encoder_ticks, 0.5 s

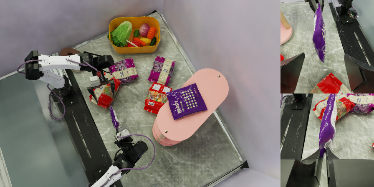R joints 15 65 41 -22 -69 -43, 192 -89 186, -4 97 -25, 100 3 -2, 7. L joints -17 76 56 -44 78 63, 200 82 221, -18 -97 -18, -98 18 0, 84. Camera 220 -285 1372, 13 26 -96, 90 -45 0
2223,2787,2513,1803,1257,1563,7,1856,2912,2689,1547,2941,2763,84

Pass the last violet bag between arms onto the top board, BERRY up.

2223,2785,2513,1803,1257,1562,0,1765,2875,2588,1965,2848,2388,85
